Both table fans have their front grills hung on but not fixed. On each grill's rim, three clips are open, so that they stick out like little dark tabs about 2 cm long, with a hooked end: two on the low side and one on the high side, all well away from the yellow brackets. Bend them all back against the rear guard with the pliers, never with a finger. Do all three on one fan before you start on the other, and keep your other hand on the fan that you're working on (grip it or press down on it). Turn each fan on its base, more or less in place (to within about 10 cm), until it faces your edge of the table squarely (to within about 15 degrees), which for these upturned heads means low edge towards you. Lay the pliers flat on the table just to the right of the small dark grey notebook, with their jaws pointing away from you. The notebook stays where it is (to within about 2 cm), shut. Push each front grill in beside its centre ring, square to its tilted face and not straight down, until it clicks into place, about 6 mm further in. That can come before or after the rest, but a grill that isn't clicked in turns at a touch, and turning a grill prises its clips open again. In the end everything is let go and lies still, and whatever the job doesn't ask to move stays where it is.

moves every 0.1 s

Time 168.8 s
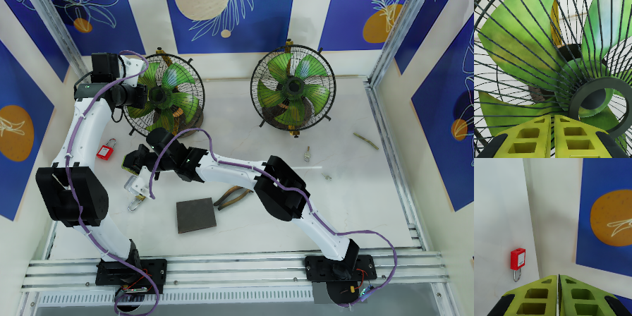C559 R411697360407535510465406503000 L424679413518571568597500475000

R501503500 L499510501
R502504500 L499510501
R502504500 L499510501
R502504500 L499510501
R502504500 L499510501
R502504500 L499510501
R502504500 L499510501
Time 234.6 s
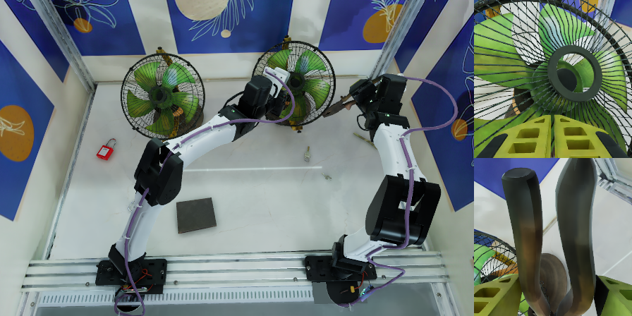C559 R593681413508550586566562458050 L532682420556531577581500441000

R496503498 L500504498
R497503499 L500504498
R499502499 L501504498
L501504498
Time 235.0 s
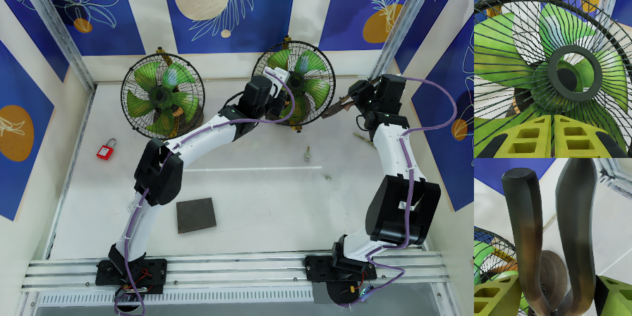C559 R592681413507551586567562458050 L532682420556531577581500441000

L501503498
R506499494504499499490 L501505499
R513497489508499497490 L501507499
R519501488508500497490 L501509500
R527501487507503496490 L501510500
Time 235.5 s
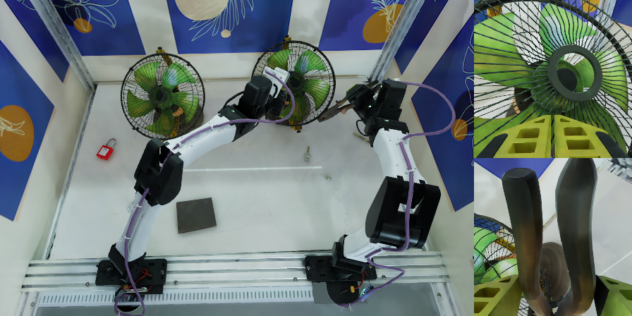C559 R590684411498549587567566465050 L532682420555531577581500442000

R535499491505507494490 L501510500
R540499493503510492490 L501510500
R538500493502511491490 L501510500
R535503493501511491490 L501510500
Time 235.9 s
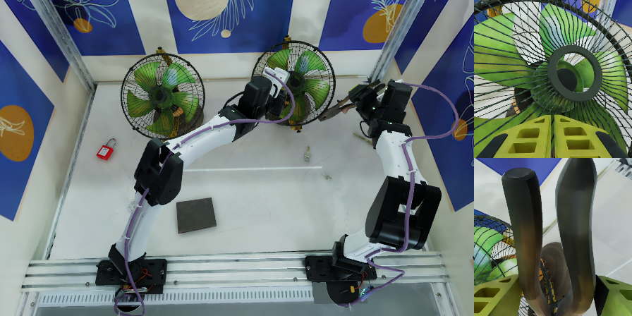C559 R591683411495545589566568469050 L532682420556531577581500442000

R533504493500511491490 L501510500
R533505493500512491490 L501510500
R534505492499512491490 L501510500
R534505492499512491490 L501510500
